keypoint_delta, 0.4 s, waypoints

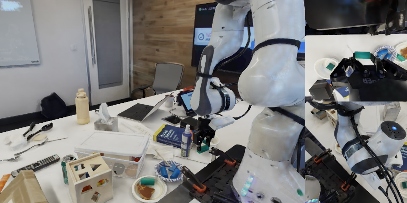R 263 503 783, 3 100 -3, -82 1 -57, 60. Camera 632, 1 33 94, 100 -3 0

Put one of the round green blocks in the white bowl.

R571496648482497459534501544
